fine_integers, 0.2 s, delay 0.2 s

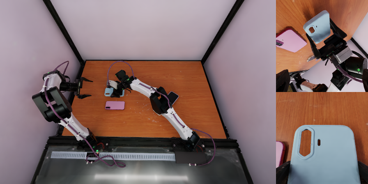R 379 222 36, 0 73 -69, 100 1 1, 75. L 331 344 159, 29 -75 -59, 82 -13 56, 89. Camera -118 0 851, 52 2 -85, 2 -100 -2
37855,22217,3626,-17302,-17533,-7575,7514,33072,34417,15892,18478,12175,-2405,8859

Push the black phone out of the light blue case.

38257,21544,1408,-17538,-17581,-7178,3412,33106,34421,15947,18375,12133,-2434,8915
